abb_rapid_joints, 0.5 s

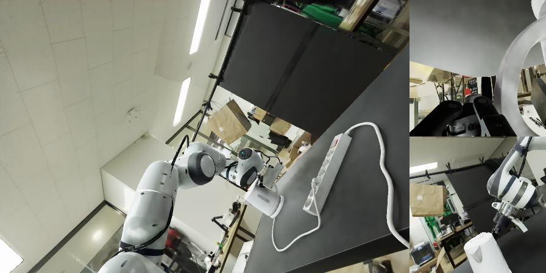R joints -8 69 42 -78 35 170 -87, 778 348 101, 40 68 -61, -81 57 11, 40. Camera -46 -571 345, 68 71 17, 46 -23 -86
MoveAbsJ [-8.3,68.8,42.4,-78.1,35.3,169.9,-86.9], vmax, fine, tool0;
g_MoveTo 39.5;

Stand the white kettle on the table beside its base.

MoveAbsJ [-7.9,69.3,42.4,-77.3,34.0,170.6,-85.9], vmax, fine, tool0;
g_MoveTo 40.0;
